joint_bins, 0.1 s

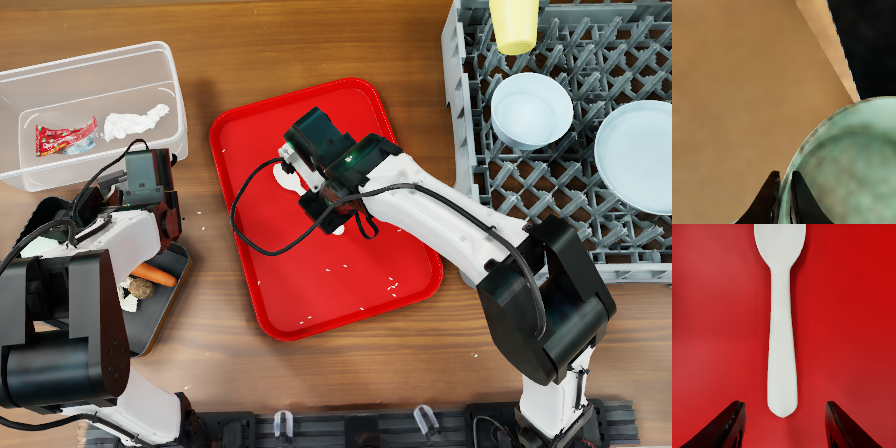R joints 39 115 85 -45 0 -2, 331 34 74, 18 18 -97, 66 -75 -2, 40. L joints 6 103 45 -9 -80 58, 286 438 124, 0 99 -16, -57 -13 -81, 7. Camera 40 23 891, 30 0 -95, -3 -100 -1

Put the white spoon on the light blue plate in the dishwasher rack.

128 128 128 128 128 128 111 128 129 129 123 128 125 0
